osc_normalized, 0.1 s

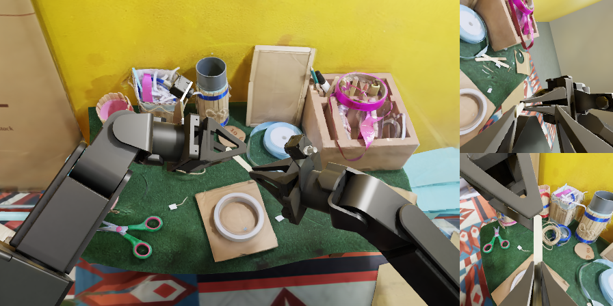R 495 -16 178, 54 75 -38, 81 -59 -1, 7. L 516 26 218, 4 -93 -36, -31 -36 88, 42. Camera 184 93 738, 53 -10 -84, -10 -99 6

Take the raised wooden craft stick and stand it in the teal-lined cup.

[0.000, 0.000, 0.000, 0.000, 0.000, 0.000, 1.00, 0.003, 0.000, 0.002, -0.002, 0.007, 0.007, 0.16]
